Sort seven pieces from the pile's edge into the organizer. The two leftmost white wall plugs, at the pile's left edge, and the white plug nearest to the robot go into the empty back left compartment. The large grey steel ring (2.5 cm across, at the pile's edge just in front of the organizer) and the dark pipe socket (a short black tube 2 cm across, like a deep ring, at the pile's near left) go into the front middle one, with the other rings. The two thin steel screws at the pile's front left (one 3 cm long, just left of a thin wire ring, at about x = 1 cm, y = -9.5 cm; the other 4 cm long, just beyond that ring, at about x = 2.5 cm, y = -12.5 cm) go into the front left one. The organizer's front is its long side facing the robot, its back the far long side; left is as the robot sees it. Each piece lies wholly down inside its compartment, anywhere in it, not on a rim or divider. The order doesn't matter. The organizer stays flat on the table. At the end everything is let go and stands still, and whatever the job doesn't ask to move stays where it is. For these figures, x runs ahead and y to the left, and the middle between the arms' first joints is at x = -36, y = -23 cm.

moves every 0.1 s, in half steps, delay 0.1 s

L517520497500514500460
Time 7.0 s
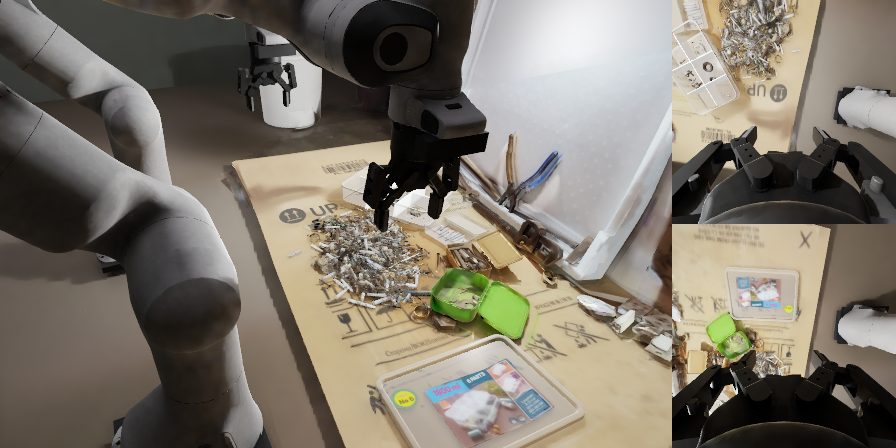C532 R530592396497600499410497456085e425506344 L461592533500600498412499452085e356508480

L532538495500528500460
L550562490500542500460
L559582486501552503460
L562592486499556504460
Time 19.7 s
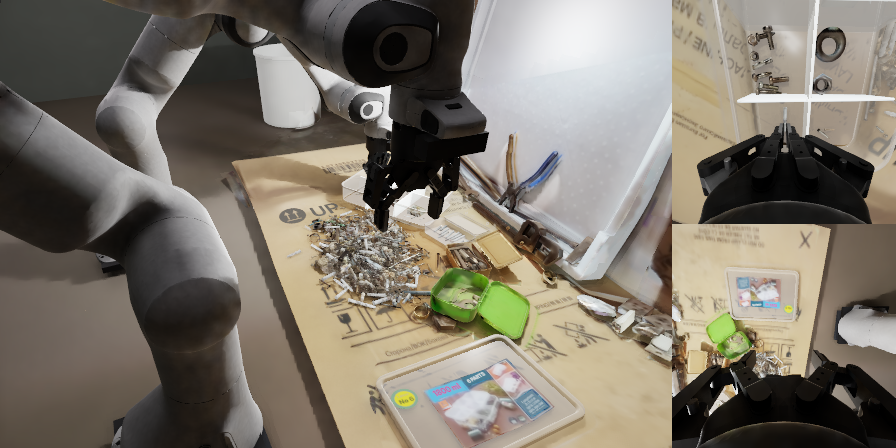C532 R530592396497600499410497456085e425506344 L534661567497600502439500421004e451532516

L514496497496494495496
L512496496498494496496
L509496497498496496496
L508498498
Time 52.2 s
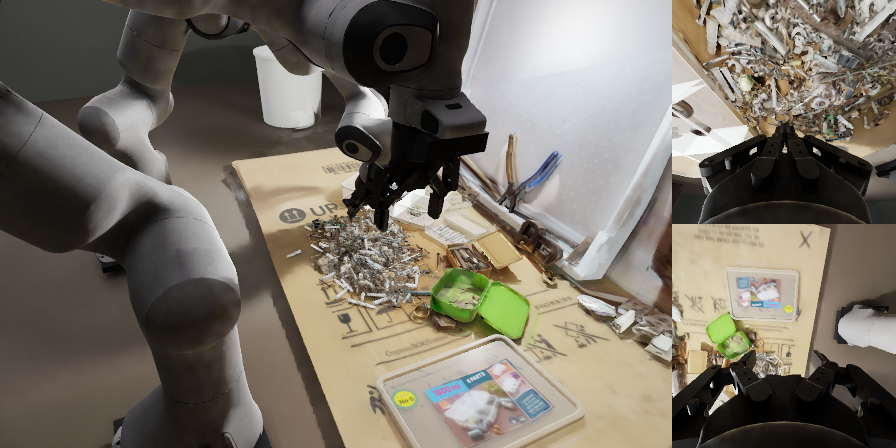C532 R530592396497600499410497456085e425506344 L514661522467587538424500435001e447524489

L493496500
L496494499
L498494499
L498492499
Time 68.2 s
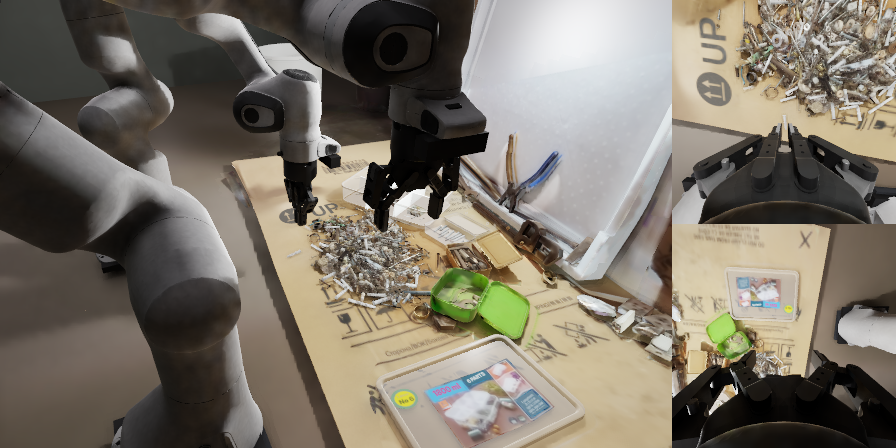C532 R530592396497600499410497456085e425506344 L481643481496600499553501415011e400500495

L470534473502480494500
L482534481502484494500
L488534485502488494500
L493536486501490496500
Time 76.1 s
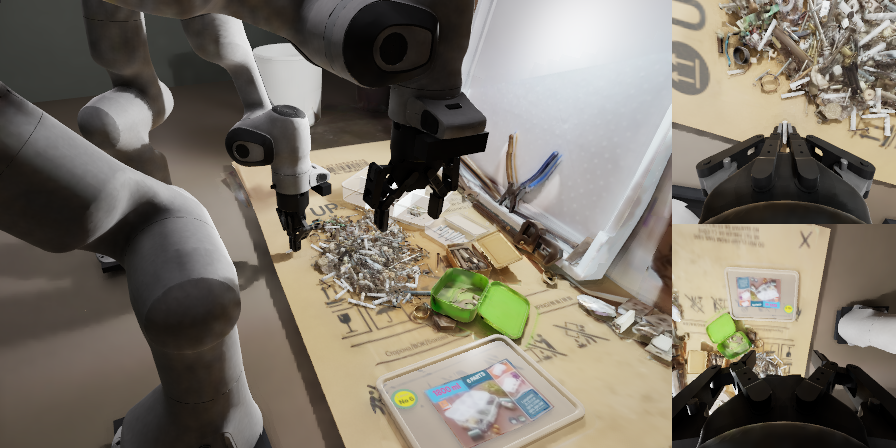C532 R530592396497600499410497456085e425506344 L478658480499600500558500419006e414503492

L520390571500536500494
L523416585500536500494
L517448569501528503494
L521470569501528503494
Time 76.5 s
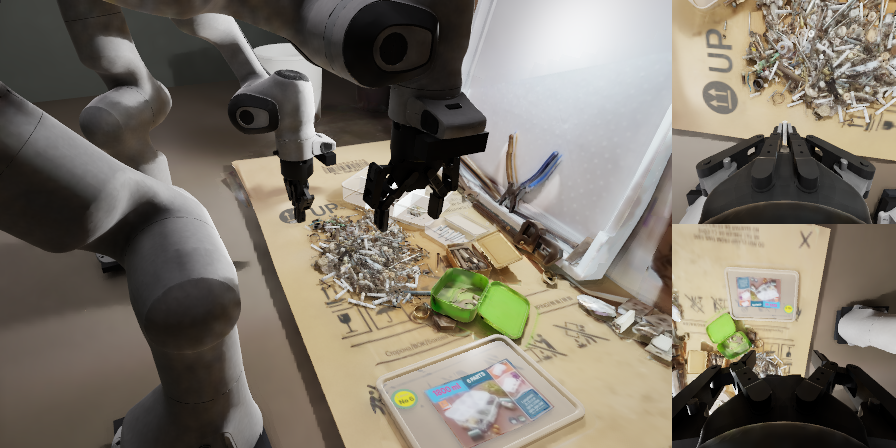C532 R530592396497600499410497456085e425506344 L481643488501600499546499411006e398499496

L528482574502530504494
L535488585502534504494
L531490573501528506494
L536494576501528506494
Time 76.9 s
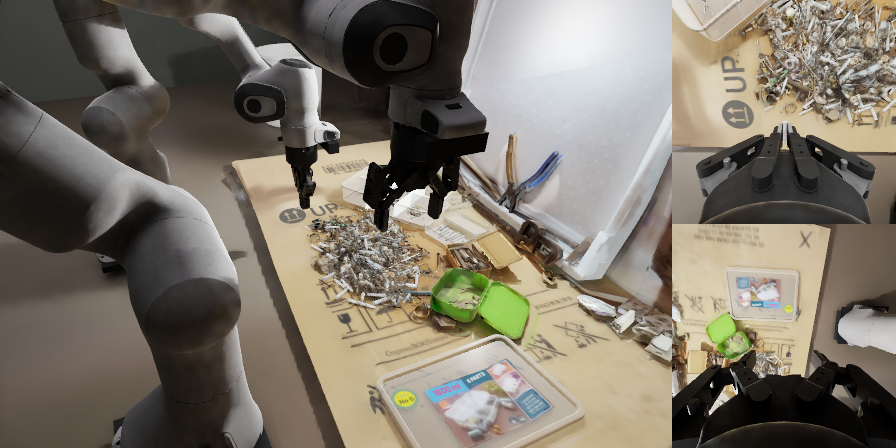C532 R530592396497600499410497456085e425506344 L484640499502600500534499406006e396499498

L540498581501530506494
L544498589501534506494
L539500576500528507494
L543500576502528508494
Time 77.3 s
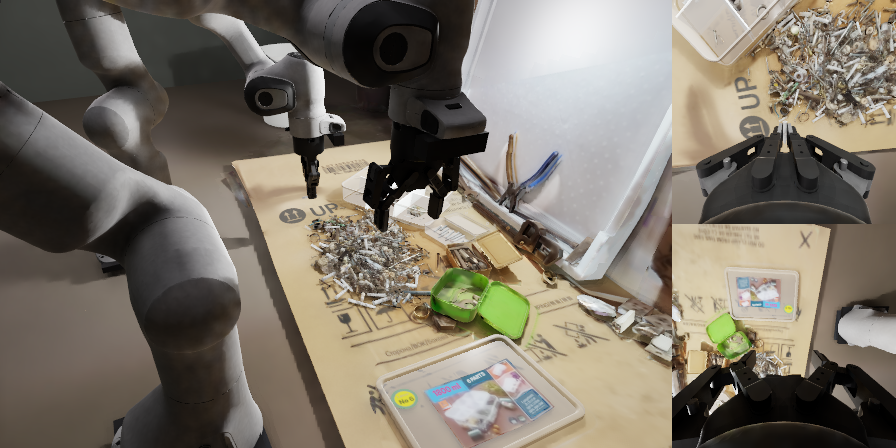C532 R530592396497600499410497456085e425506344 L488638510502600500522499402006e399500500

L549500578500530507494
L556500585501532506494
L547502570500526507494
L552502570498526506494
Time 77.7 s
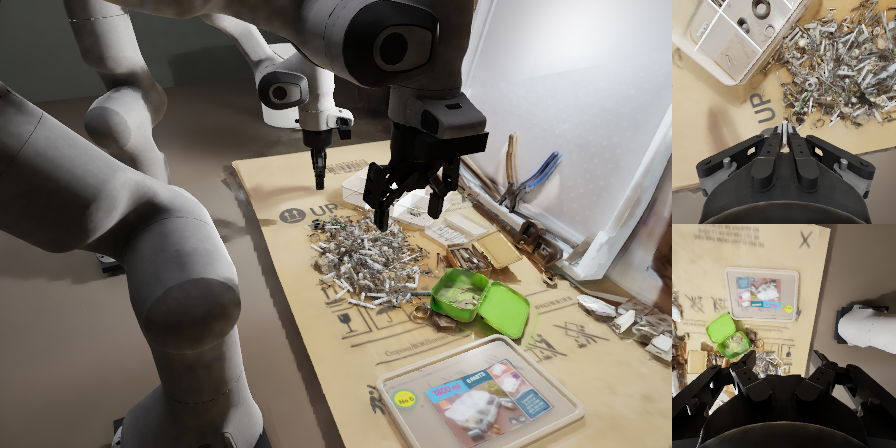C532 R530592396497600499410497456085e425506344 L493638521502600501509501400006e404500501

L556502571498530506494
L565500579498532506494
L555502565498526506494
L561502567498526506494
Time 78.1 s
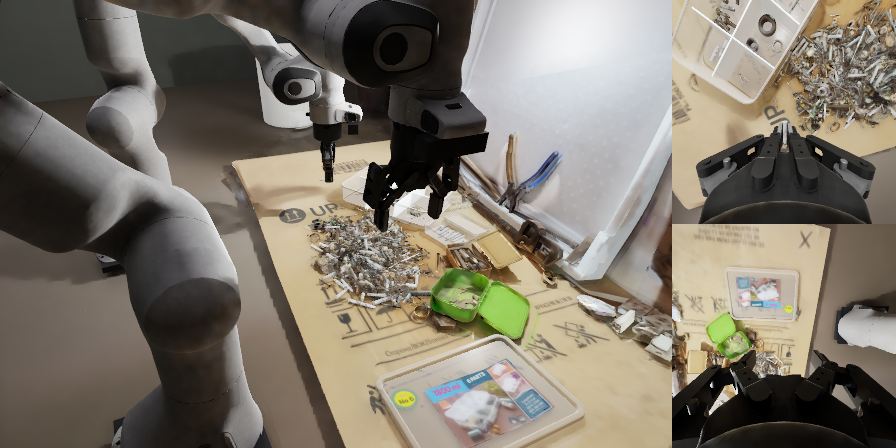C532 R530592396497600499410497456085e425506344 L499637530502600501496501400006e410502502

L567502566498528506494
L577502572498532506494
L566502560497526505494
L569504562497526505494
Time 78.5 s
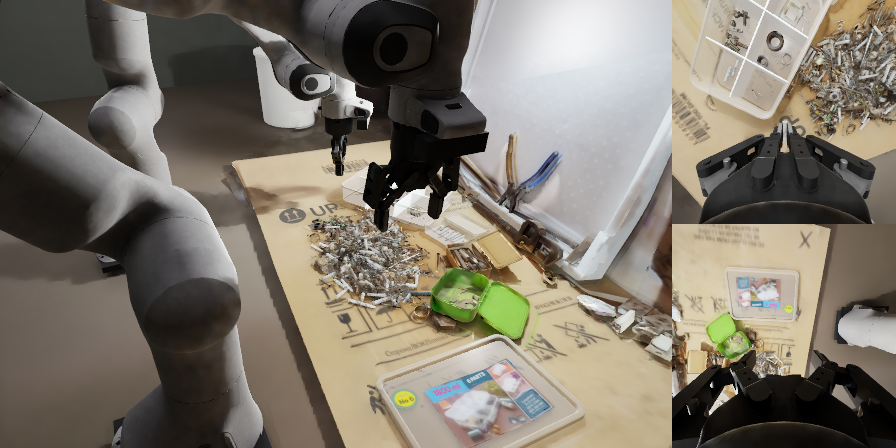C532 R530592396497600499410497456085e425506344 L507637539502600501483502401006e417504504

L571504564497530505494
L578500571497532505494
L568500557497526505494
L572502557497526505494
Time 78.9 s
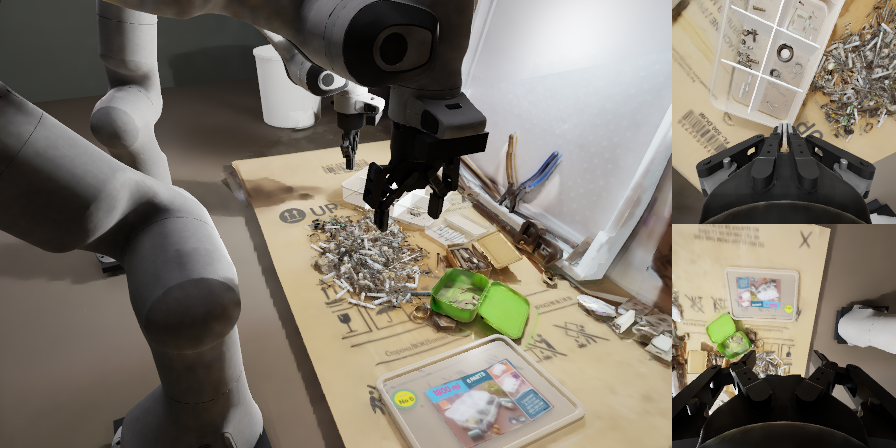C532 R530592396497600499410497456085e425506344 L515636549501600502471502404006e424508506

L577502558497530505494
L584502565497534505494
L571502552497526505494
L573506556495526504494
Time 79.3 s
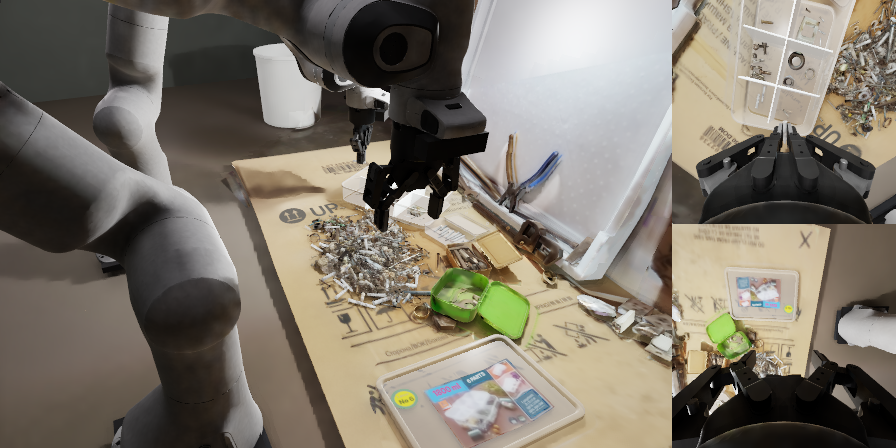C532 R530592396497600499410497456085e425506344 L523636557501600502459502409006e431512509

L577510558495530504494
L575510557495530504494
L570532551496526502494
L561556542496522502494
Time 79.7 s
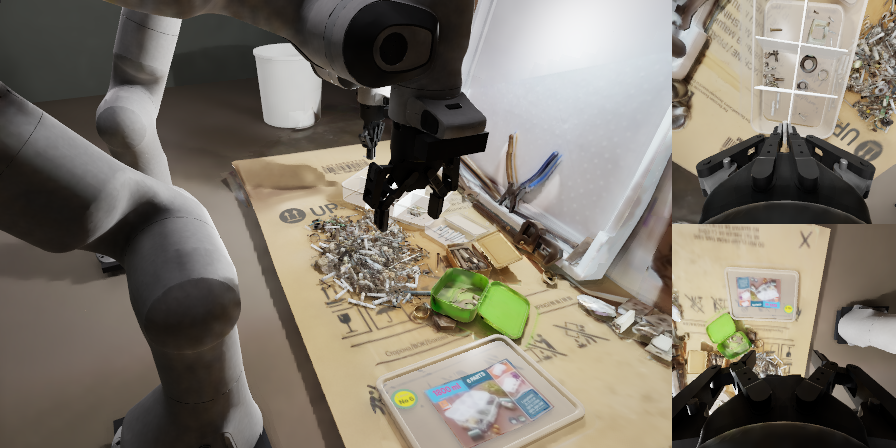C532 R530592396497600499410497456085e425506344 L530637566500600502448502414006e438518513

L542574523496516502494
L529582510496512502494
L525560502497508501494
L523550501498506499494
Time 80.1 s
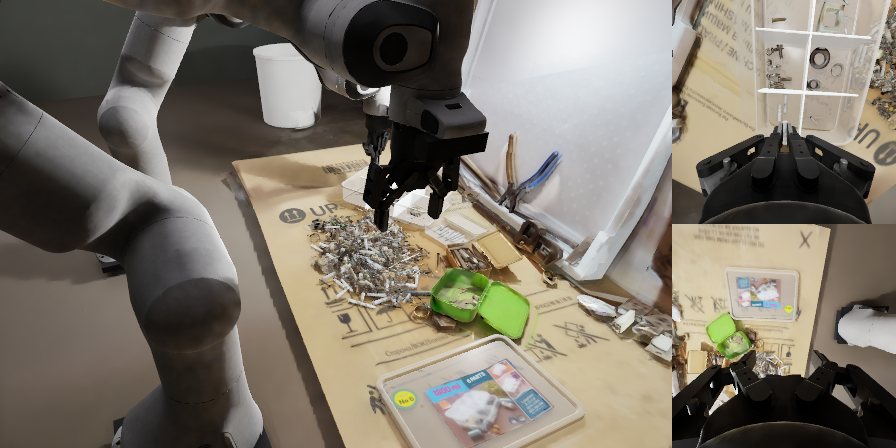C532 R530592396497600499410497456085e425506344 L533647569498600501443500418006e444524516

L522540503498506496494
L521530504498506496494
L518530505498506496494
L518528505
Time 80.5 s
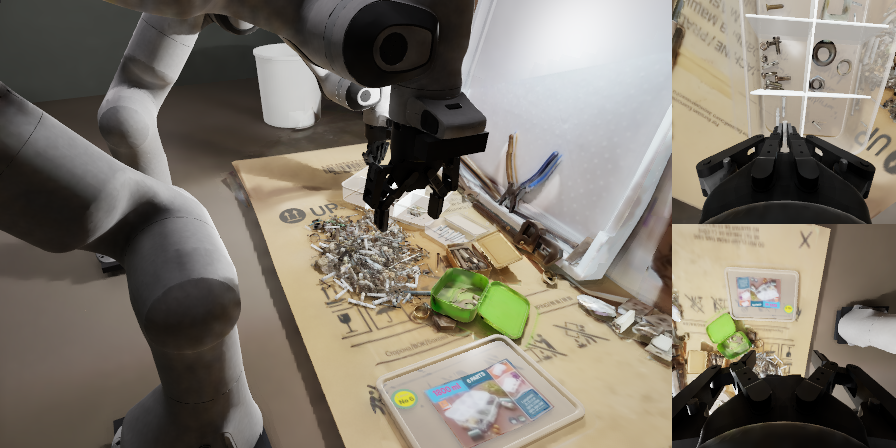C532 R530592396497600499410497456085e425506344 L533653568498600501443499418006e447527517

L517526504
L517522504
L517520504
L517520504
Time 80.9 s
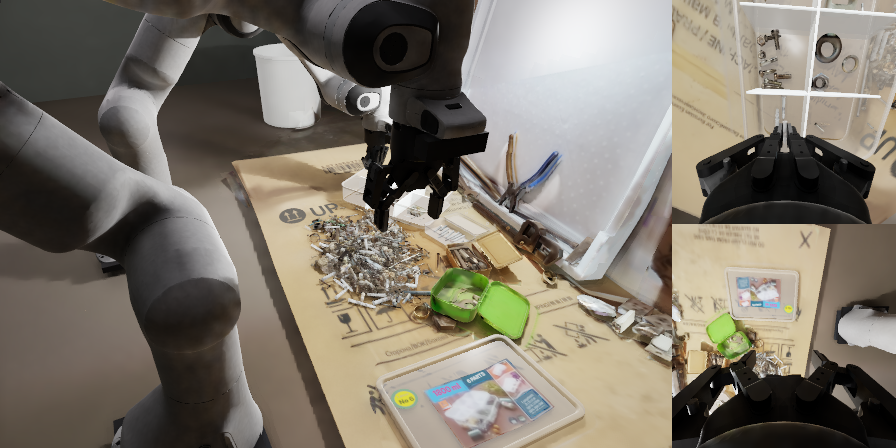C532 R530592396497600499410497456085e425506344 L533657569498600501443499418006e448529518

L515520503
L515520503
L516514501
L518510502
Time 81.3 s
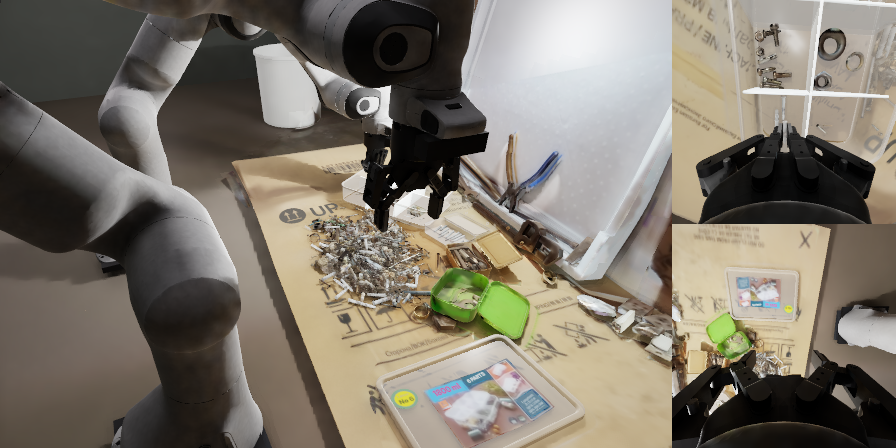C532 R530592396497600499410497456085e425506344 L532659569498600501443499418006e449530518

L518506502
L518502502
L517502504
L517502504
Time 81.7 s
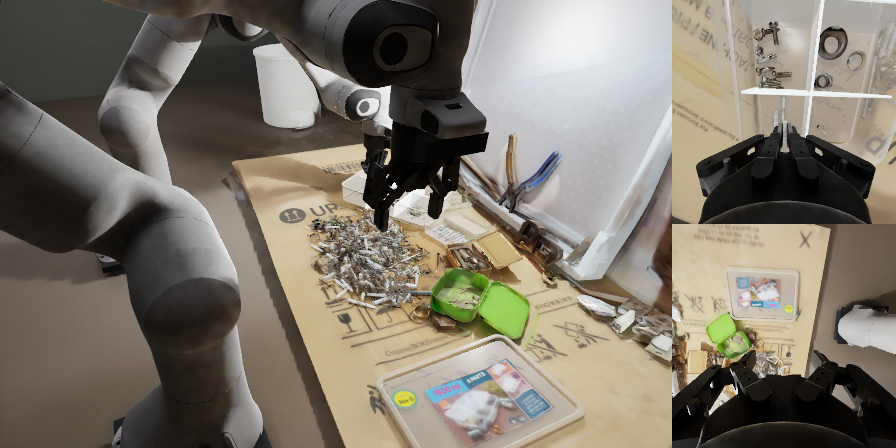C532 R530592396497600499410497456085e425506344 L532660568498600501442499418006e449530518

L517502504
L514502504
L509502504
L503502502
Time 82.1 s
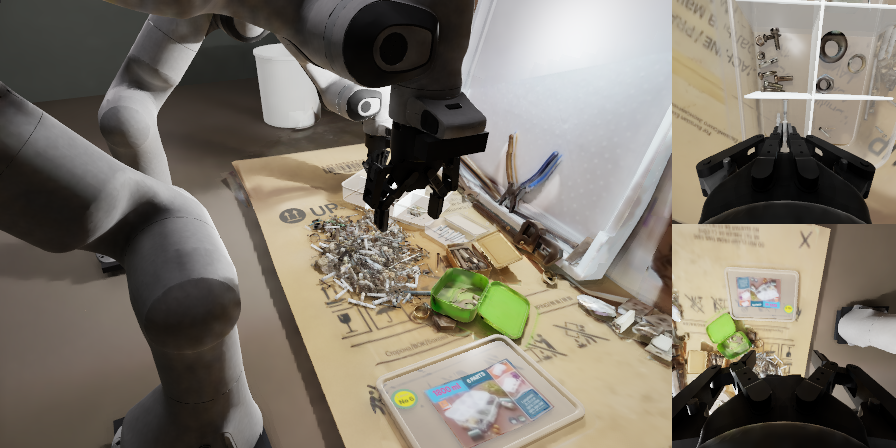C532 R530592396497600499410497456085e425506344 L534660569500600500441500419006e450531519

hold
hold
hold
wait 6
L498498499501498503514
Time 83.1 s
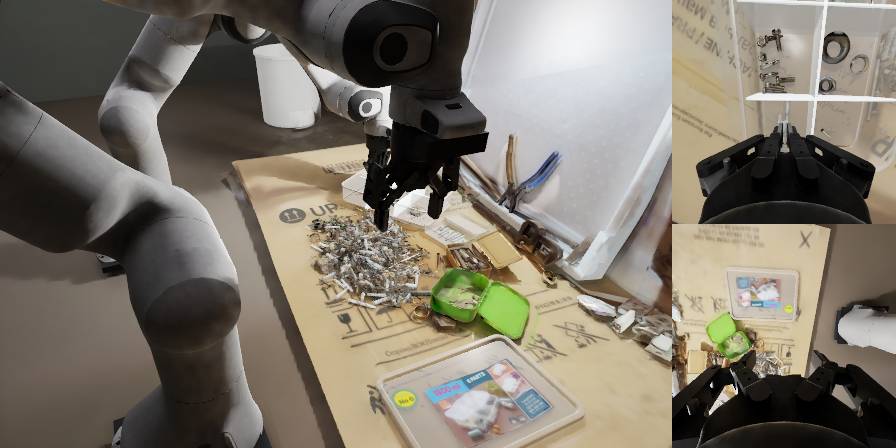C532 R530592396497600499410497456085e425506344 L535660569500600500441500419006e450532519

L498498499501498503505
L498498499499498502505
hold
hold
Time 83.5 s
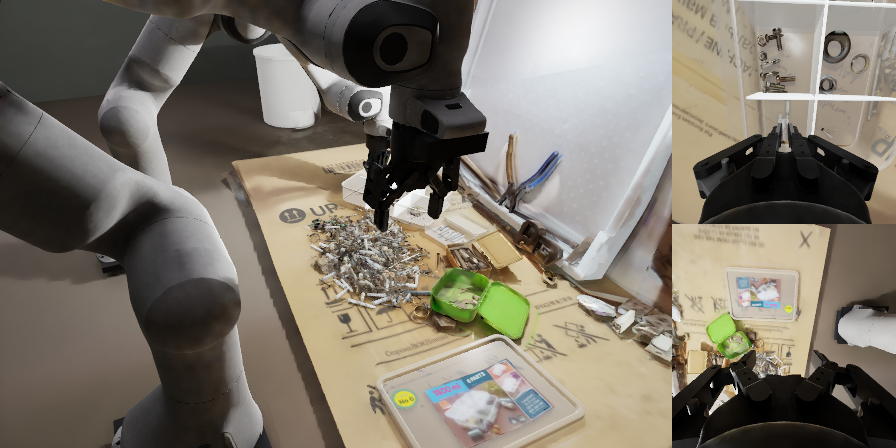C532 R530592396497600499410497456085e425506344 L535660569500600500441500419011e450532519

hold
hold
hold
hold
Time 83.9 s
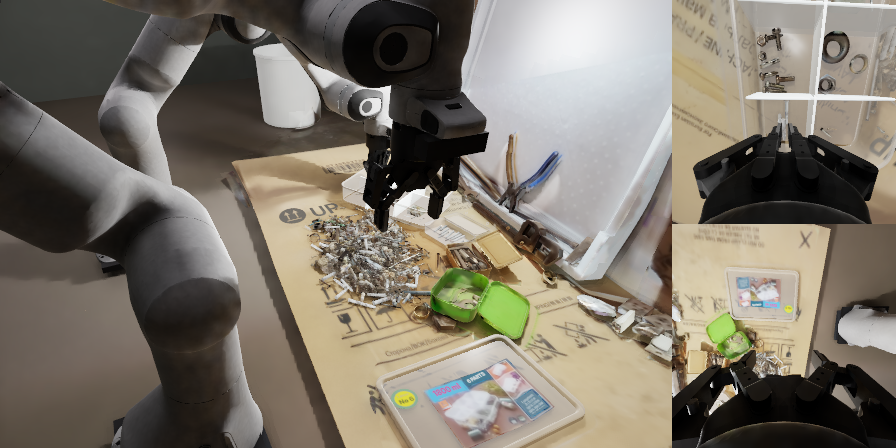C532 R530592396497600499410497456085e425506344 L534660569499600500441499419011e450532519

hold
L500474500
L500448500
L499406497503498499500
